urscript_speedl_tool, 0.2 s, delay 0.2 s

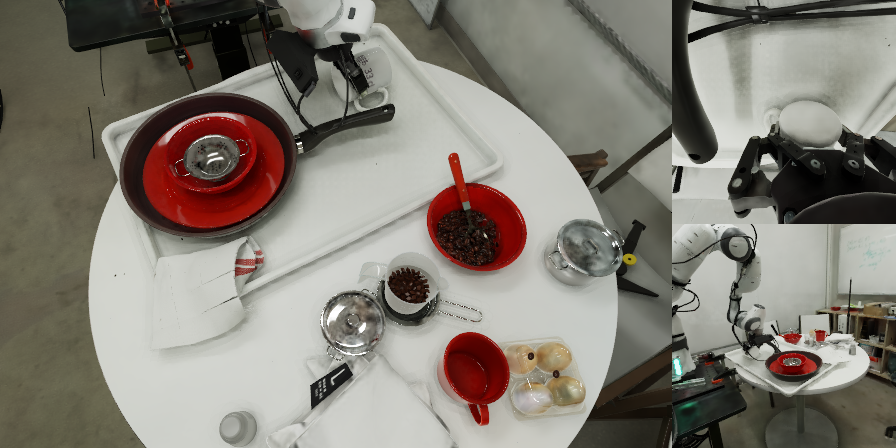R 38 651 663, 32 93 18, -50 0 87, 83. Camera 688, 1 89 46, 100 -1 0

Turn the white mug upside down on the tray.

speedl(in_tool([-0.012, -0.003, -0.042, 0.02, 0.64, -0.08]), a=5)
rq_move(130)
